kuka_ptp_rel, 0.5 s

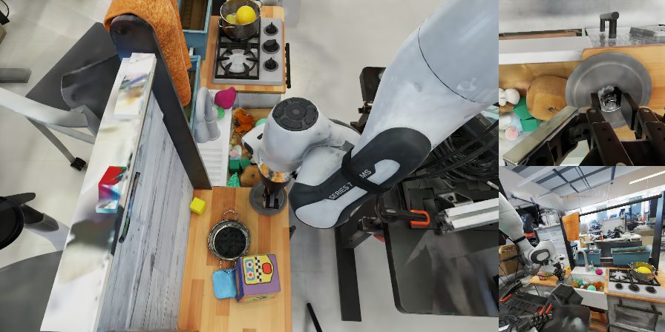R joints 21 55 -10 -111 34 168 -18, 575 64 26, 7 0 -100, 1 100 0, 29. Camera 600 366 775, 4 -45 -89, -100 -7 0

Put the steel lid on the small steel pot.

PTP_REL {A1 0.57, A2 0.06, A3 -0.38, A4 -0.01, A5 0.70, A6 -0.01, A7 -0.05}
GRIP(0.4)
